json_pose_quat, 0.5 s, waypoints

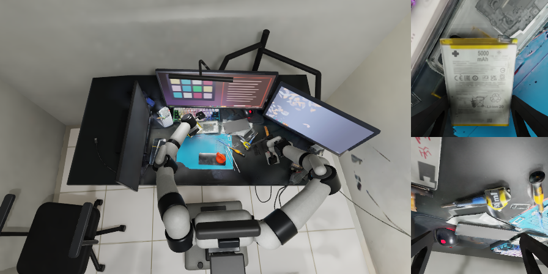R 426 -256 101, 43 20 -88, -42 91 0, 89. L 561 125 37, 4 -13 -99, -83 -55 4, 64. Camera 15 57 1248, 38 -1 -93, -5 -100 -1
{"right": {"position": [0.426, -0.256, 0.101], "rotation": [0.240, -0.211, 0.946, 0.051], "gripper": 0.089}, "left": {"position": [0.561, 0.125, 0.037], "rotation": [0.048, 0.879, -0.472, 0.049], "gripper": 0.064}}

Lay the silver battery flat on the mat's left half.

{"right": {"rotation": [0.239, -0.211, 0.946, 0.050], "gripper": 0.090}, "left": {"position": [0.518, 0.141, 0.039], "rotation": [0.048, 0.819, -0.570, 0.047], "gripper": 0.049}}
